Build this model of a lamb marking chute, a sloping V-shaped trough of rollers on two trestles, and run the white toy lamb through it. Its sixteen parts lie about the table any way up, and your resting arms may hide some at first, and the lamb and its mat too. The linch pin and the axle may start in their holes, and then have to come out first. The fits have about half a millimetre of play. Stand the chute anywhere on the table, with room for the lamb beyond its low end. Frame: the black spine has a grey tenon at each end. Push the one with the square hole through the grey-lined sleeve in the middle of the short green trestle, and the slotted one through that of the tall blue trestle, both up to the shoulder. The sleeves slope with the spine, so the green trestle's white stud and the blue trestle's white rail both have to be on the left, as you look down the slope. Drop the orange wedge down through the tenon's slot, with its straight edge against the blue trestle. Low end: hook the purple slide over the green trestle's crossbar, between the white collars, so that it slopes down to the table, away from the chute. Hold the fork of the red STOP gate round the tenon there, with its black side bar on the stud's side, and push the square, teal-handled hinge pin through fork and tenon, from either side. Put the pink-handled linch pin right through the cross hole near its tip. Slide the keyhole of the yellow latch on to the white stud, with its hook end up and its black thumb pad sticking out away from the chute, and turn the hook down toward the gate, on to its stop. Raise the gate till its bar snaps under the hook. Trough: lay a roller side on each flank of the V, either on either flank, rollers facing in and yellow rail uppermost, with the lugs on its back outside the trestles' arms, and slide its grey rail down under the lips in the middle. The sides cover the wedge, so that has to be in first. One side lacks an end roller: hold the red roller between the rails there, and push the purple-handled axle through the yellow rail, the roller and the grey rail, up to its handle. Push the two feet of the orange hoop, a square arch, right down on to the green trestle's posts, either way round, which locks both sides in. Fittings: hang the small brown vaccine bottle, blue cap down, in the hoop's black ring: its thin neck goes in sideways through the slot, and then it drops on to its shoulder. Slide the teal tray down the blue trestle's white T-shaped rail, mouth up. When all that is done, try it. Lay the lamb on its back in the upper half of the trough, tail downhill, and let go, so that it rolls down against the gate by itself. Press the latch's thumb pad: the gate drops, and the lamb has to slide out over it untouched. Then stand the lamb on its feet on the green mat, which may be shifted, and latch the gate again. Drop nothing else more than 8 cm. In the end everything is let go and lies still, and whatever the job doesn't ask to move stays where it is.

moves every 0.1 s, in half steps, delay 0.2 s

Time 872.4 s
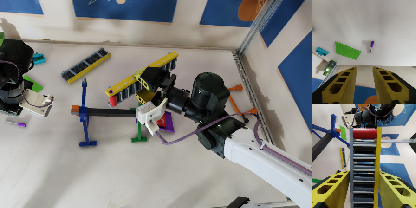C557 R500605335412509547494400507054 L410649336461590518483512402032

L498556470479504508500
L501564463477504507500
L503564461474504505500
L502558459474502503500
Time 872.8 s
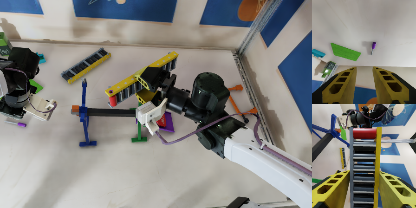C557 R500605335412509547494400507054 L409654337457589519482512402032

L501552461476502503500
L502552459476502503500
L502552457476502503500
L503554455474502503500
